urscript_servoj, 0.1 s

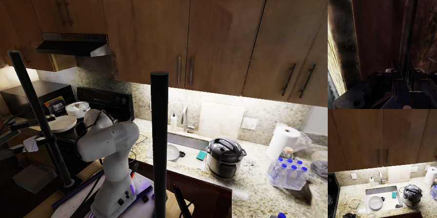R joints 66 93 -2 -76 -132 131 92, 358 491 71, 77 33 -54, -55 -8 -83, 14. Camera -332 -444 1182, 77 43 -48, 49 -87 0
servoj([1.1538, 1.6302, -0.0373, -1.3201, -2.3002, 2.2917, 1.6041])
rq_move(216)

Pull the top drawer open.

servoj([1.1386, 1.5538, -0.0087, -1.4119, -2.3117, 2.3815, 1.6126])
rq_move(254)
